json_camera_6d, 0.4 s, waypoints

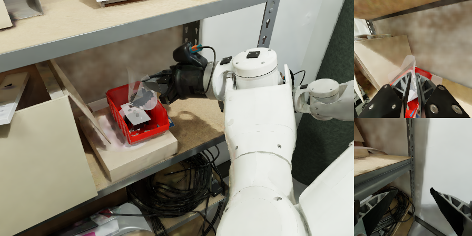R 215 -64 1029, -83 -7 56, 49 -58 65, 78. L -66 -80 702, -84 -6 54, 46 -60 65, 8. Camera 599, 0 -74 -68
{"right": {"position": [0.215, -0.064, 1.029], "rotation": [-0.278, -0.815, -0.508, 0.491, -0.575, 0.654], "gripper": 0.078}, "left": {"position": [-0.066, -0.080, 0.702], "rotation": [-0.282, -0.799, -0.532, 0.464, -0.599, 0.653], "gripper": 0.008}}

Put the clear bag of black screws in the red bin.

{"right": {"position": [0.215, -0.064, 1.029], "rotation": [-0.278, -0.815, -0.508, 0.491, -0.575, 0.654], "gripper": 0.078}, "left": {"position": [-0.075, -0.070, 0.701], "rotation": [-0.286, -0.793, -0.538, 0.442, -0.607, 0.660], "gripper": 0.000}}
